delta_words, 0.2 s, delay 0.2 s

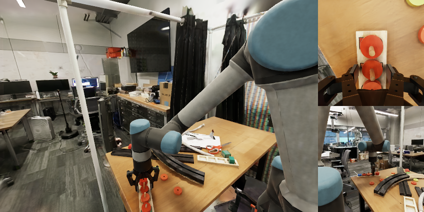R -77 479 452, 1 100 0, 98 -1 19, 48. Camera 512, -1 25 97, 100 3 0

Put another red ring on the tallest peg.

R right 0 tipaway 0 close 19
